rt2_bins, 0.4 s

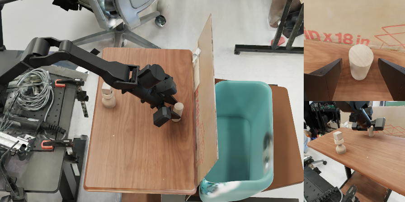R 630 3 42, 76 0 -66, 11 -99 13, 55. Camera 610 -819 1195, -5 59 -80, 100 8 0

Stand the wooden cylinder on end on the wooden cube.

0 127 128 126 128 129 128 92
